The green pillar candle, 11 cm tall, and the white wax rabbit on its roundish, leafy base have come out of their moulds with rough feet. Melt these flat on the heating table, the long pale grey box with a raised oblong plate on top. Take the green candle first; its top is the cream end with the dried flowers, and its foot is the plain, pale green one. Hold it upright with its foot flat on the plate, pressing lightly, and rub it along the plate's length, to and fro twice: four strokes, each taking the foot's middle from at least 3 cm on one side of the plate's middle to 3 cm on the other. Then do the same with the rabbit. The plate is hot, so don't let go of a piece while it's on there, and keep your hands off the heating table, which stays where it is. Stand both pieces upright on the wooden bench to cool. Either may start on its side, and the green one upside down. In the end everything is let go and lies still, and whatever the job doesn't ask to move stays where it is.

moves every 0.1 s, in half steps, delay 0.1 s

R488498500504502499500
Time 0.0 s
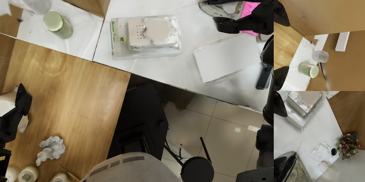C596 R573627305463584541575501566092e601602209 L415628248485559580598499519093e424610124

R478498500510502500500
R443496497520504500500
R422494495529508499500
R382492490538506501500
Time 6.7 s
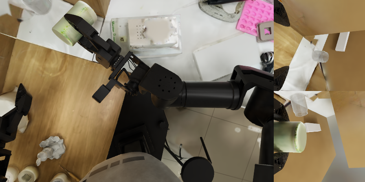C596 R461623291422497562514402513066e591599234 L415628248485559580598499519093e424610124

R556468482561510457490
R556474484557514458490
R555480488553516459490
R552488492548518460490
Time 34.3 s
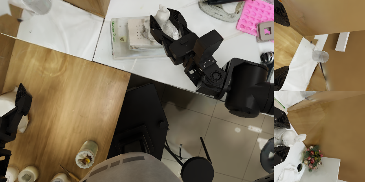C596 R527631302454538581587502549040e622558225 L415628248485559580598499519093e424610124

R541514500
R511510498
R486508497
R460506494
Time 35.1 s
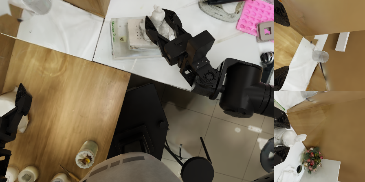C596 R518631301455539580587500549040e622566222 L415628248485559580598499519093e424610124

R434504492e467592471
R500500500500500500490
R500500500
R489504496
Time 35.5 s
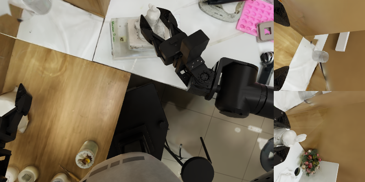C596 R517631301454539580587501549040e621569220 L415628248485559580598499519093e424610124

R498496502
hold
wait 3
R494496499
R490490498499502496490
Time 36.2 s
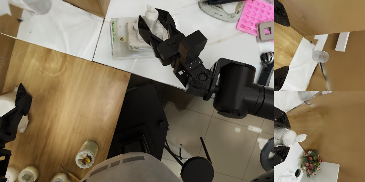C596 R517630301455538580587501549040e620572220 L415628248485559580598499519093e424610124

R472494499
R454498497
R456502498
R464500499
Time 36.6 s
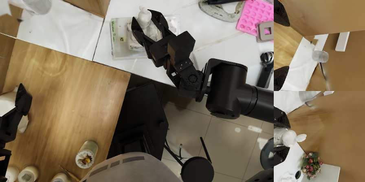C596 R511631300456540580588499548040e618578219 L415628248485559580598499519093e424610124

R482498501
R496500501
R502500502
hold
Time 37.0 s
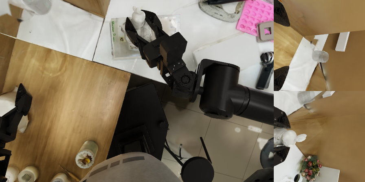C596 R508630300456539580588500548040e616582218 L415628248485559580598499519093e424610124

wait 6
R500506502500498502490
R500510502
R512512500
R522508500
R544506502
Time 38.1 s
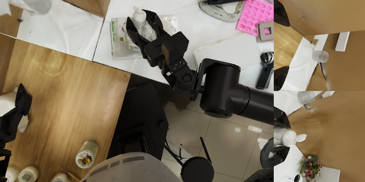C596 R509631301454539580587501549040e617579219 L415628248485559580598499519093e424610124

R558506503
R569508503
R573508502
R571510501
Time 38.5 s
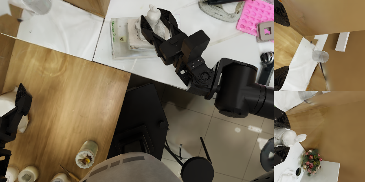C596 R522631302454538581587502549040e621565222 L415628248485559580598499519093e424610124

R567514501
R549514499
R537514497
R507508493
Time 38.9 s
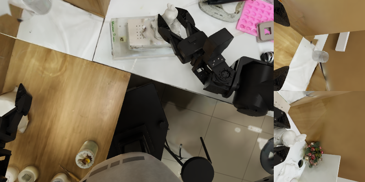C596 R532631303455538581587501549040e622553228 L415628248485559580598499519093e424610124

R485508495
R457504492
R443504489
R433504489
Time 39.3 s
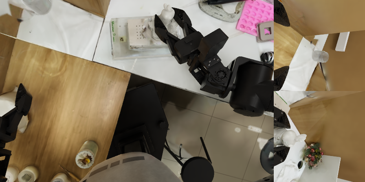C596 R526631302455538581587500549040e622561224 L415628248485559580598499519093e424610124

R429504490e482610446
R429504488e473602460
R433504489
R447504490
